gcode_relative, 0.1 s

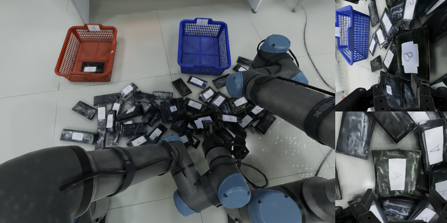R 445 -351 60, -11 -2 -99, -89 -43 10, 88. L 286 -154 115, 76 2 -64, -64 -11 -76, 43. Camera 73 -1 753, 41 0 -91, 0 -100 0

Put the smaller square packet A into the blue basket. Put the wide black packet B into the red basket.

T2 G91 G1 X-3.9 Y-4.4 Z-8.8 A-0.1 B-0.4 C-0.1 S39.9
